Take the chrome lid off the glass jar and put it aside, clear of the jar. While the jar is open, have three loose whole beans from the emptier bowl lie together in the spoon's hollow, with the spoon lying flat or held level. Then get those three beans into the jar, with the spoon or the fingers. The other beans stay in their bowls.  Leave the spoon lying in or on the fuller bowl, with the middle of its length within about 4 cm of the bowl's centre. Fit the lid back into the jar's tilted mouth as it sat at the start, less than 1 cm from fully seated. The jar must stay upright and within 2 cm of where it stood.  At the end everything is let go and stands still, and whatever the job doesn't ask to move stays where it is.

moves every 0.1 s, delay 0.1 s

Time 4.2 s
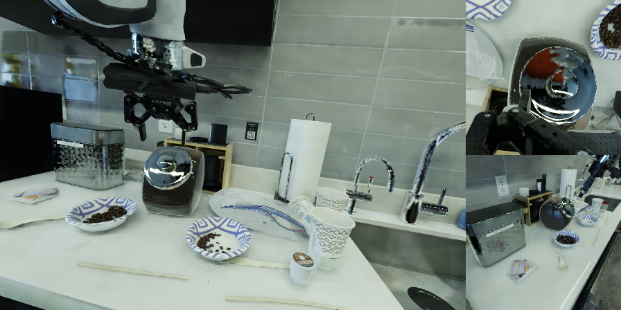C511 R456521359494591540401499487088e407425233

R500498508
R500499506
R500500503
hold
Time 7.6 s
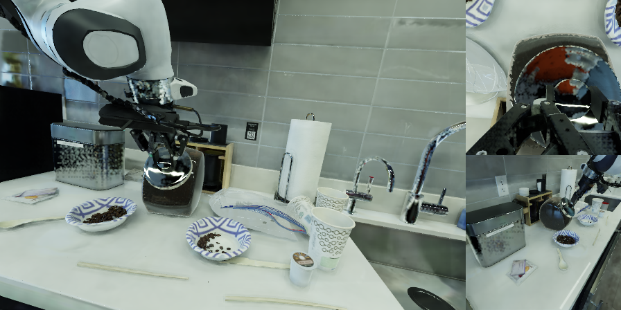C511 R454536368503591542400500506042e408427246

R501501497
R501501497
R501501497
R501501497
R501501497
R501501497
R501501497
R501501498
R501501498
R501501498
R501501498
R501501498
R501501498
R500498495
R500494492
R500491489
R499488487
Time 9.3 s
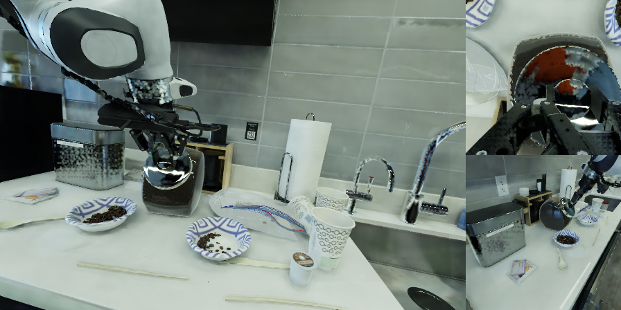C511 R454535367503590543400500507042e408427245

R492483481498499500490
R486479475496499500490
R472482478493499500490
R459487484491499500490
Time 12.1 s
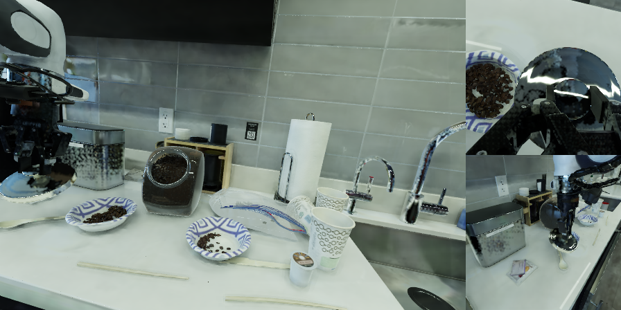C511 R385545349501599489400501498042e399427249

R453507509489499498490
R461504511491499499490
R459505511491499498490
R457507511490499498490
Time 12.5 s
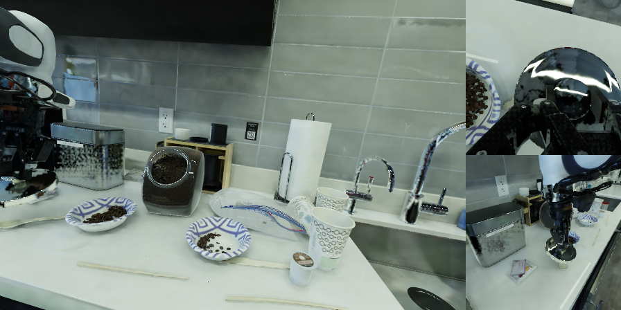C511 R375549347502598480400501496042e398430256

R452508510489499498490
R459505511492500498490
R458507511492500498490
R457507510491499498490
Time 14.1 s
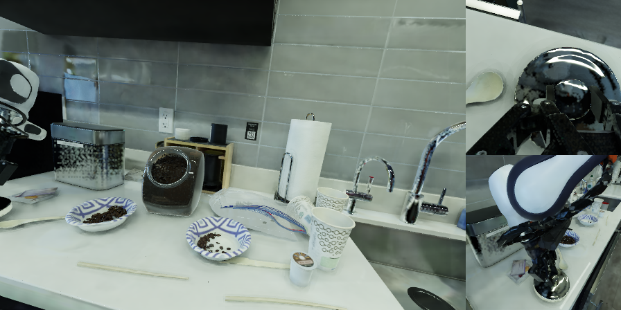C511 R349565345504590456400501492042e392444281

R489504513
R489504513501501499490
R488503514
R489501514
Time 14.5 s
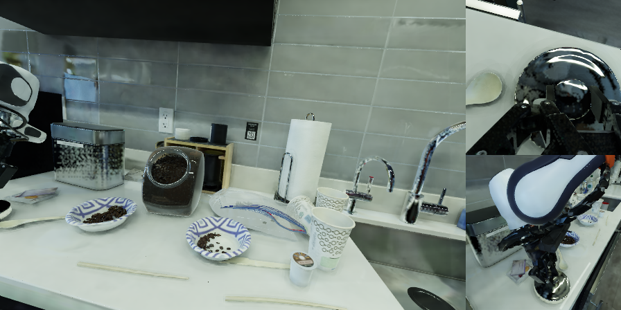C511 R349567344504589455400501492042e392445281

R489499514502501499521
R489498513502501499521
R489498513502501499521
R489498513502501499514
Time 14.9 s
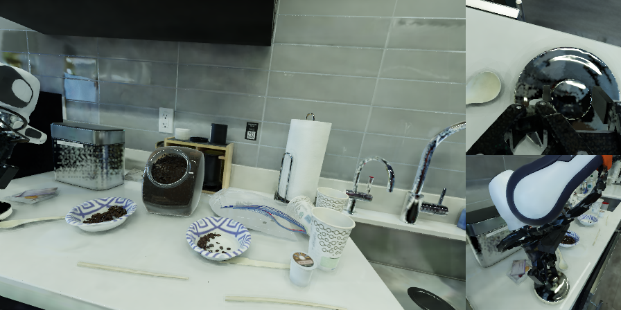C511 R349567345504589455400501492054e391446282

R491498511
R494499507
R497500503
hold
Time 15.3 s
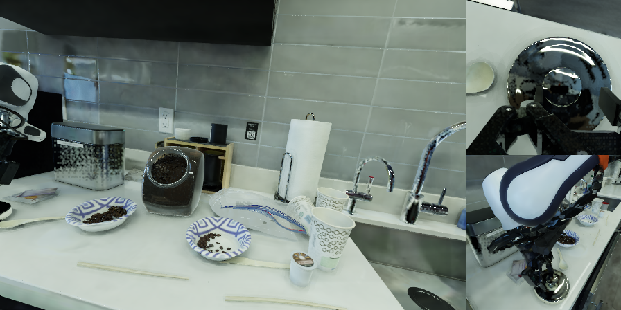C511 R346567348504590457400502493063e391447283

R502499499
R502498498
R502498498
R502498497
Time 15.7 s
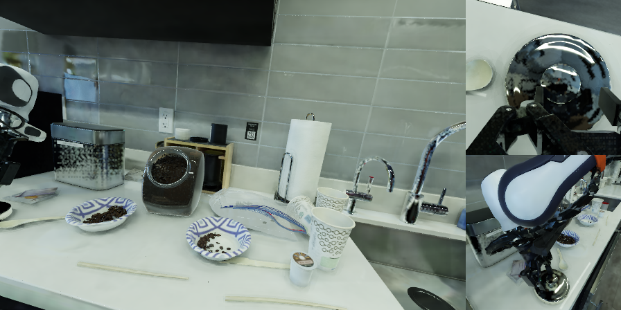C511 R346568348505590457400502493063e390447284

R502498498
R502498498
R501498499
R501498499
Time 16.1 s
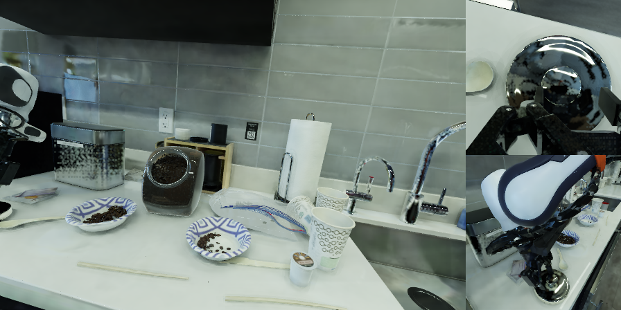C511 R346567348505590457400502493063e390447284

hold
hold
hold
hold
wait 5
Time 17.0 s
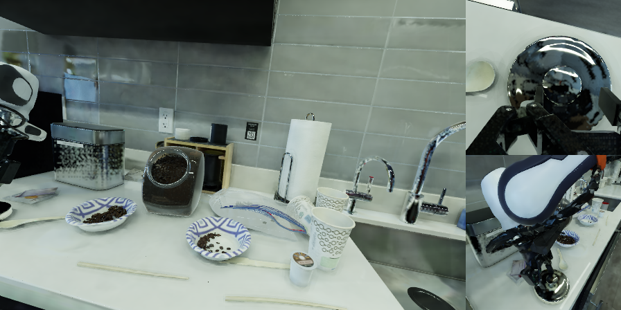C511 R346567348505590457400502493063e391447283

hold
R500488503
R501475507500501500500
R514471508502505500500
R527471508503510500500
R536476505504513500500
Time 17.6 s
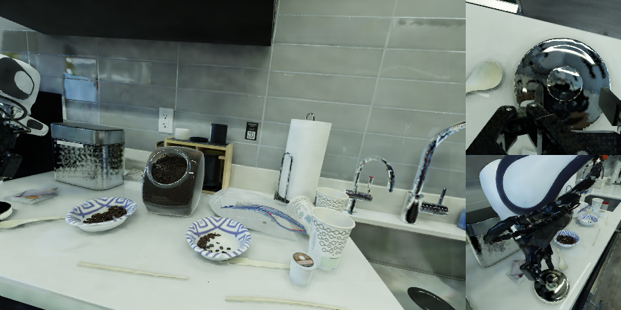C511 R348562350505590458400503495063e391445282

R543485500503515500496
R545491495503515501500
R544496494504516501500
R530499495504512501500
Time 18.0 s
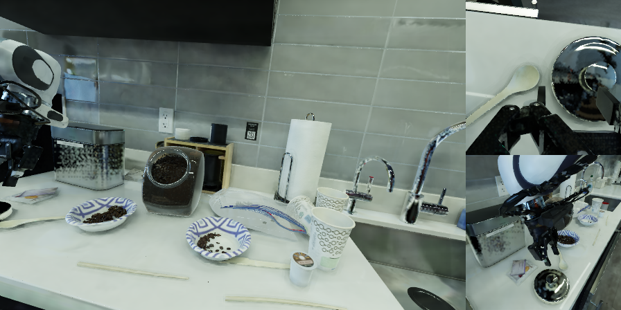C511 R362556351502591459400505507059e396441277

R529499496505513501500
R530499498506513501500
R536499499507515501500
R529499499506512502500
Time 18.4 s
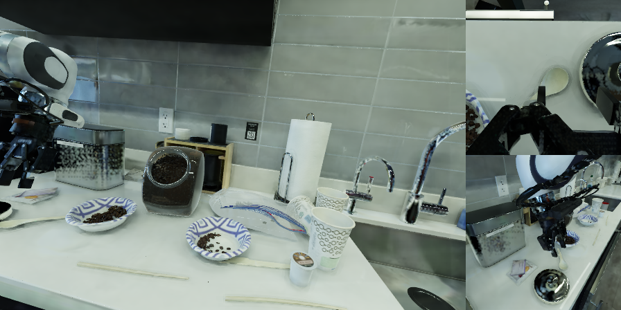C511 R374555350499592461402506517059e399437272

R531498499506513502495
R533498499506513501495
R537498500507515501500
R528499501506512501500
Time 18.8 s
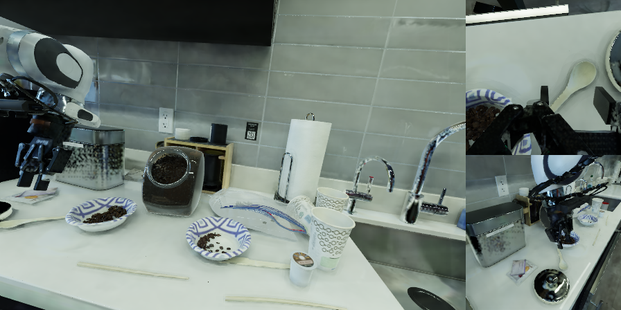C511 R385554349496593465404506528054e402434267

R530499501506513501500
R532498501507513501500
R537498502507515501500
R529498502506512501500
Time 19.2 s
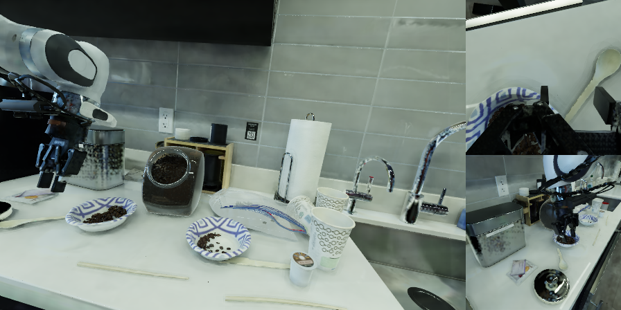C511 R397553348493595468408506539054e404432263

R531499502506513501495
R533499503507513501495
R538500503507515501500
R530500503506512501500
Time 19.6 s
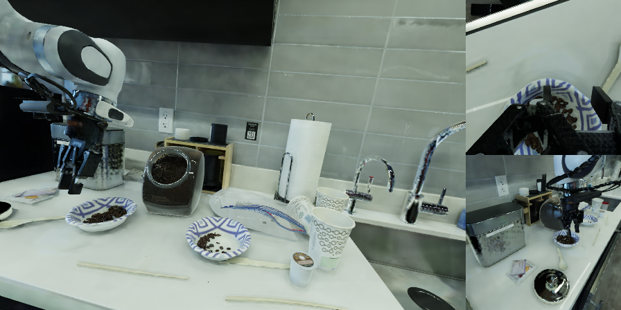C511 R408553347491596472413506549048e406431260

R532500503507513501500
R533500504507513501500
R538501504507515500500
R530501504506512500500
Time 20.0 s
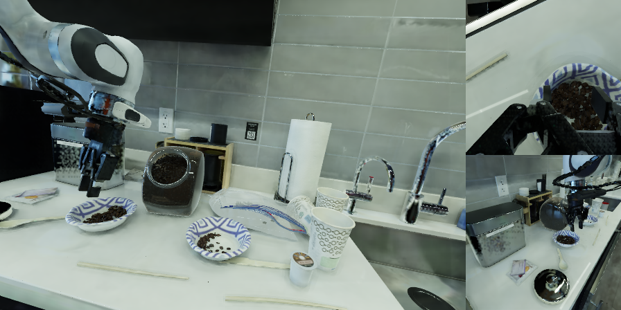C511 R420552346489597477419505558048e408430258

R532502504506512500495
R534502505506513499495
R540503505506515498500
R532502505505512498500
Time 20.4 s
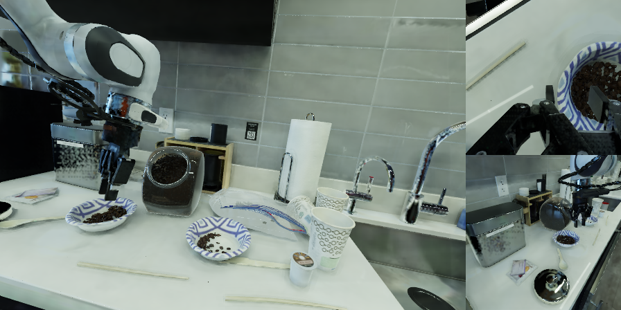C511 R431552346488597481426504567043e410430257

R534503505505512498500
R536504505505513497500
R543505506505514497500
R535506506504511497500
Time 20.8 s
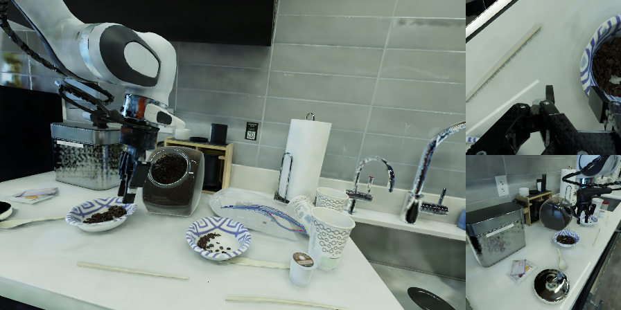C511 R441552345488598484434504575043e412430256

R538508506504512497495
R541509508504513497495
R547511509504514496500
R539510509503511497500
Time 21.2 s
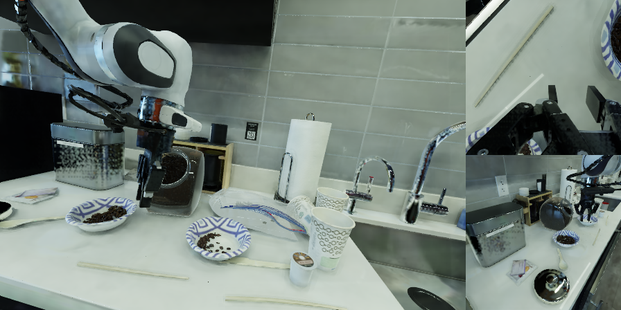C511 R452553343489599488443504582038e414430256

R542509510503511496491
R545509512504512496491
R551509512504513495494
R542509511503511496500
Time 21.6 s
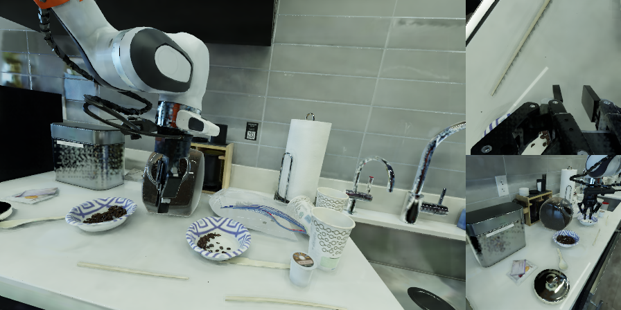C511 R463554343490599491453503588029e416431257

R544509511503511496500
R546510511503512496500
R552510512503514495500
R543509511503511496500
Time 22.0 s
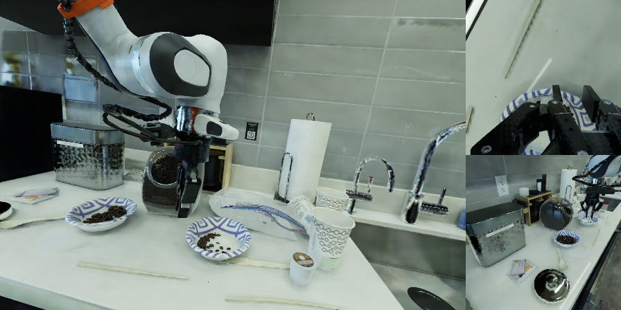C511 R474555342493600494462503593030e419433259

R545510511503511496500
R546510512503512496500
R548509512504513496500
R543509512504511497500
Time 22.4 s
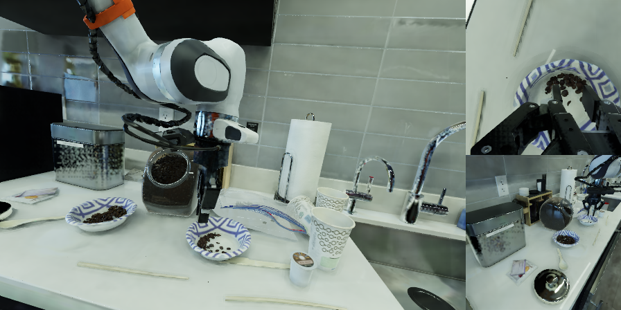C511 R486557341495600495473503596030e422435261

R538512512503510497500
R531514513503509497500
R527515513503508498500
R523514513503507498500
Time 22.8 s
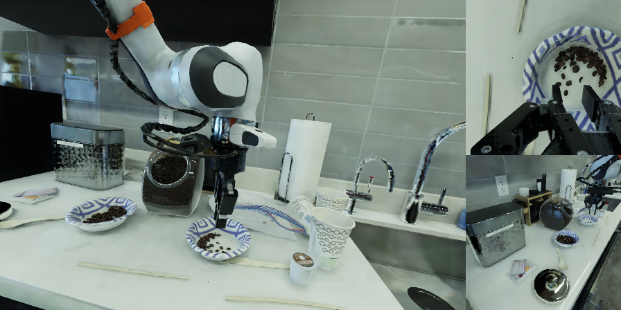C511 R495558341497600497481503598030e426437264

R521513512503506498500
R520511512503505498500
R518510512503505498500
R518509512503505498500
